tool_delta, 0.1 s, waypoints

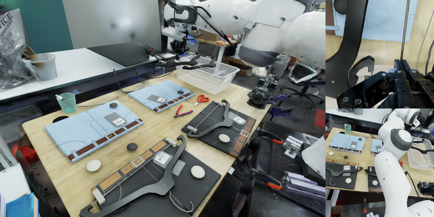R 115 281 986, 1 98 18, -74 -11 67, 5. Camera 481, 4 56 83, 100 -7 0

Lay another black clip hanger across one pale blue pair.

R554510487500501495496
